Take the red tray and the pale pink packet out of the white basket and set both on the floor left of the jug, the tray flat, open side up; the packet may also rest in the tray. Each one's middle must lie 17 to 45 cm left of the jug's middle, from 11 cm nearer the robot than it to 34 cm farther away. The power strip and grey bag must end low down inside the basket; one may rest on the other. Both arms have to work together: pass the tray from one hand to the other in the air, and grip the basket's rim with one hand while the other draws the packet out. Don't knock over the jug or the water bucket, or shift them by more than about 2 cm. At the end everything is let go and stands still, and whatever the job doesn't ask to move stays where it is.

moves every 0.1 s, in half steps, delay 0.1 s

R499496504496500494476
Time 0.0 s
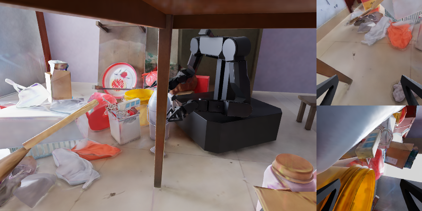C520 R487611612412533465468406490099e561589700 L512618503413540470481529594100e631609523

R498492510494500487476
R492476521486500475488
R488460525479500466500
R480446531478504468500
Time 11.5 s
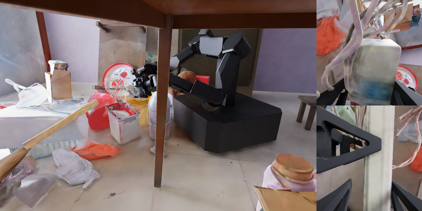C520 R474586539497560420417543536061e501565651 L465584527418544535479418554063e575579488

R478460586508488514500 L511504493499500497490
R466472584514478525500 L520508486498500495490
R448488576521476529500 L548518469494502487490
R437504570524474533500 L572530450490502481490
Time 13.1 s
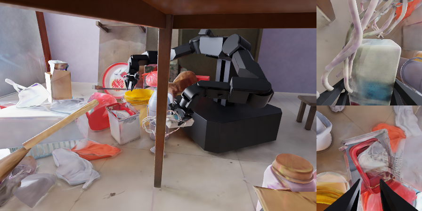C520 R448599586483591462418465455031e495543665 L527614485461590518448462577063e619559463

R480560548524468528500 L598606415486498469490
R483560545523468530500 L593610418487496472490
R486556544522472527500 L589618418489496472490
R489550541521474523500 L584622418489496472490
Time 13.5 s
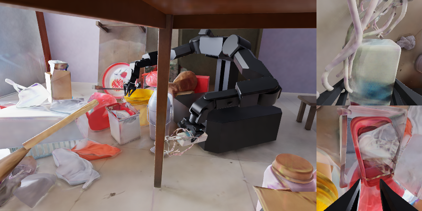C520 R442612594470591471439458432031e495542665 L542633472476597511445477581063e624558463

R491536531515482516500 L580624417488494474490
R495522524509490510500e503506508 L576628428492494476490
R494508515504496506500 L571626443494496476490
R503508510 L569618447494496476490
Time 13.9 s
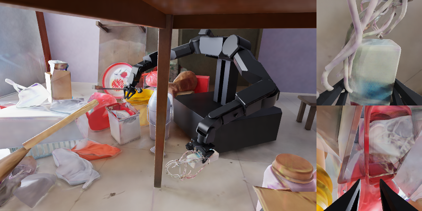C520 R440618599463590476453459422031e495542665 L554654457489599503444491582062e623562465

R502502507 L557596455494494481490
R498498506 L546578464495492485490
R497498507 L526566478495496492490
R497498507 L512564485498498495490
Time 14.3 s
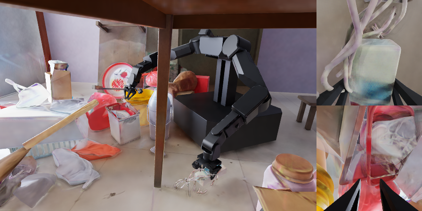C520 R440619599463590476453460421031e496542666 L564672450498600500442498582062e618570469

R498500506 L507554492
L508542490498496495490
L509522488496496494490
L506508489498496495490
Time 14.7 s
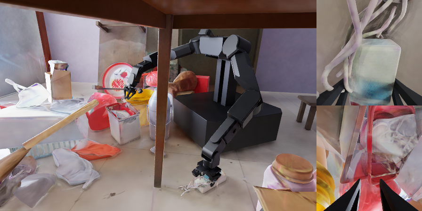C520 R440619600462590476453459422031e496542666 L564681450498600501442498582063e613575472

L502504494
L502502494
L501502498
L501502498
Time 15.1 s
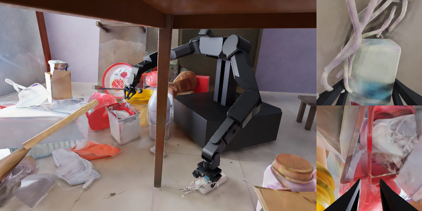C520 R440619600463590476453459422031e496542666 L565681449499600500441499581062e612576473

hold
hold
hold
hold
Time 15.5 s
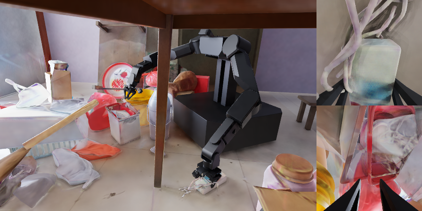C520 R440619600463590476453459422031e496542666 L564681449500600500441500581062e611576473

R499512497 L502502501500500500523
R497522492 L502502501500500500523
R490550486 L502502501500500500518
R484568479
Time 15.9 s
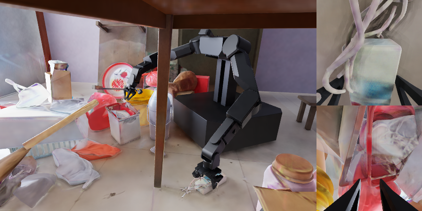C520 R439621599462589475453458422031e496544665 L565681448500600500441500581082e611576473

R486574482503504497500 L501488503
R484570492505504498500 L501474503
R478552500504504500500 L498438506
R482540502 L505406498
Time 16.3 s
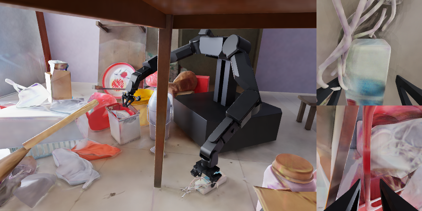C520 R437633594463589474453458423031e495549656 L563679450500600500441500581083e613574472

R490522505 L493386512500502506500
R496512505 L470382540503502510500
R497504503 L450382571506504513500
R497504501 L445382578505504515500
